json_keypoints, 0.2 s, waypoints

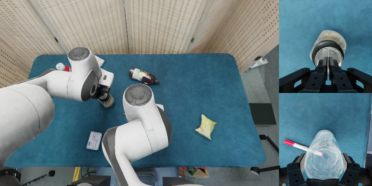R 320 -14 194, -5 0 -100, -100 -1 5, 58. L 502 186 138, 0 1 -100, -98 19 0, 3. Camera 193 -20 870, 39 1 -92, 2 -100 0
{"right": {"points": [326.5, -13.6, 313.9, 359.1, -13.3, 192.0, 281.0, -14.5, 196.2]}, "left": {"points": [501.5, 185.5, 257.9, 490.3, 188.4, 137.9, 512.7, 184.2, 137.9]}}

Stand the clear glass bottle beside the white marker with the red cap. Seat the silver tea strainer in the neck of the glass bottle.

{"right": {"points": [329.3, -16.1, 306.2, 347.7, -16.0, 186.1, 309.6, -16.2, 186.3]}, "left": {"points": [502.0, 185.4, 257.7, 492.1, 187.9, 137.7, 511.8, 184.5, 137.7]}}
